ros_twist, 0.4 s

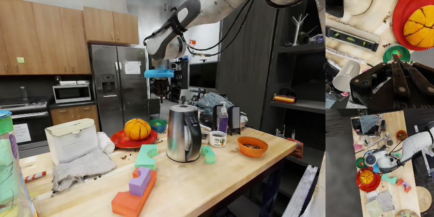R 661 -21 213, 7 -7 -100, 77 64 1, 0. Camera 58 457 370, 76 -61 -25, -63 -78 -2

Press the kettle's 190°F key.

twist: {linear: {x: -0.243, y: 0.072, z: 0.101}, angular: {x: -0.11, y: -0.13, z: 0.34}}
gripper: {position: 0.000}
